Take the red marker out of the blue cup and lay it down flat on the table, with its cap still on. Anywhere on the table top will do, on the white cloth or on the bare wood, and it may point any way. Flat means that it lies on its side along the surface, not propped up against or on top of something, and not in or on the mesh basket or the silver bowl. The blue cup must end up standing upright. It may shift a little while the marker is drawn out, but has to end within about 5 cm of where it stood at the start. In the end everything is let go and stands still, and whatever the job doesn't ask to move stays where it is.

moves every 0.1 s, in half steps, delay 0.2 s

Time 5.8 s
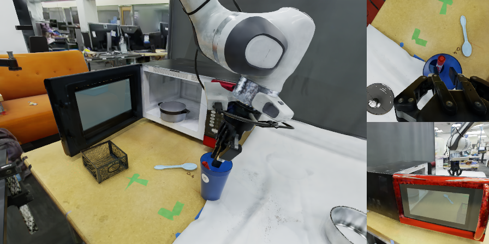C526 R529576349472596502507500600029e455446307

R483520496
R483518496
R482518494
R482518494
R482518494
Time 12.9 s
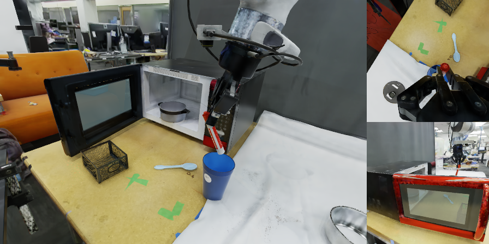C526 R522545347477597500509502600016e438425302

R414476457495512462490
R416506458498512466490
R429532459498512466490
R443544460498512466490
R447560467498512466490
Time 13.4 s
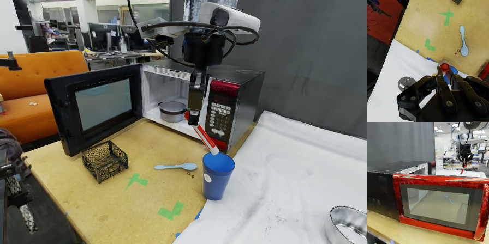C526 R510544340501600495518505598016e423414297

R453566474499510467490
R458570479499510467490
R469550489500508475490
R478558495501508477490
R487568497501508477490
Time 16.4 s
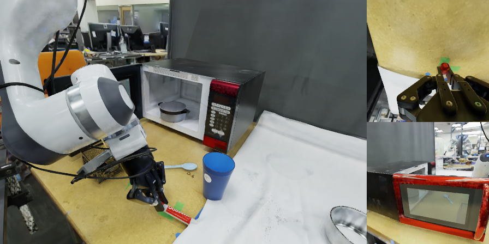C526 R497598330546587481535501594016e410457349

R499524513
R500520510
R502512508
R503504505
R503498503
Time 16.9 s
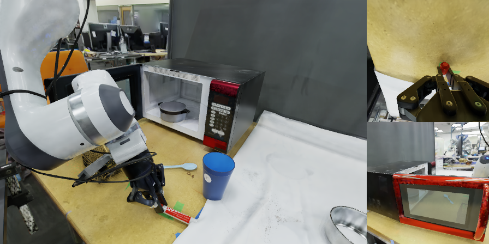C526 R497601331545587483535500594016e410459350

R502494500
R500494498
R497494497
R497494497
R497494497
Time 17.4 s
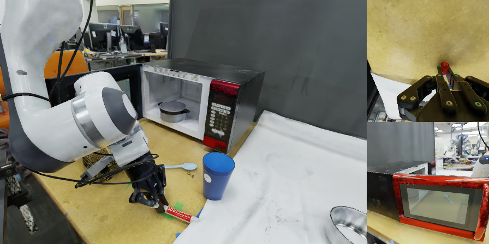C526 R497602332545588484535499594016e411460350

R497494497
R497494497
R497494497
R497494497498500500527
R497494497498500500527
R497494497498500500526
R497494497500502500517
R497494497500502500508
R499496496
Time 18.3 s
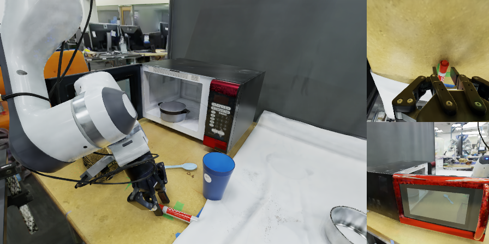C526 R497602332545588484534500594042e411460350

R500496498
hold
hold
hold
hold
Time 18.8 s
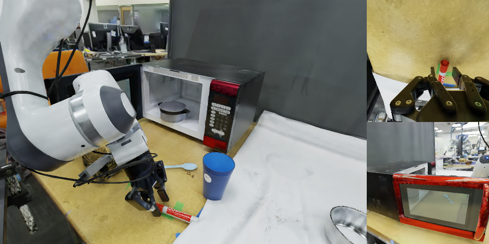C526 R497601332545588484535499594042e411459350

hold
R502482500
R500464500
R499440502
R494422501
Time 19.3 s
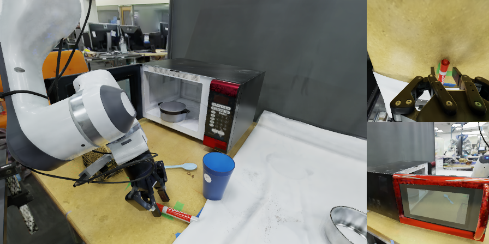C526 R497599332545588483535500594042e411455348

R488406503
R482396504
R477384505
R471378507
R473408506
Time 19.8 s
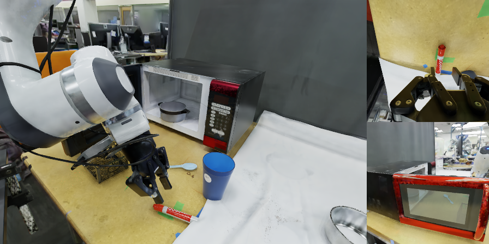C526 R498586332545587483535500594042e410443342

R475440506
R480470503
R490488500
R498494500
R502496501
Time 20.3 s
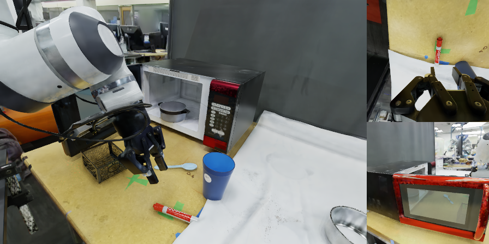C526 R494575332544588484535500594042e408429332

R505494503
R505496503
R504498501
hold
hold
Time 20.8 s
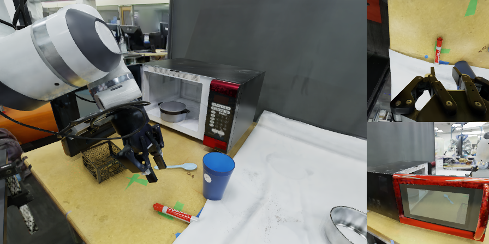C526 R494574333545588484534500594042e407428331

R502504500
R500504500
R500504500
R500504500
hold
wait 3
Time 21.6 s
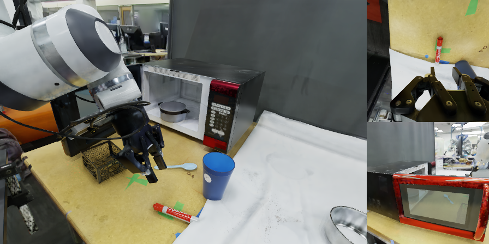C526 R494574332545588483535500594042e406428332

R503500503
R503500503
R503500503
R503500503
R503500503
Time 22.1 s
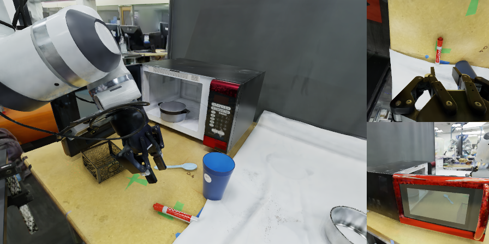C526 R494574332545588483535500594042e406429332

R503500503
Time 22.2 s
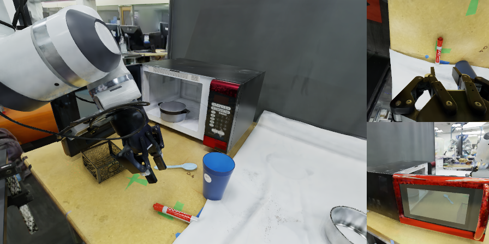C526 R494574332545588483535500594042e406429332

done
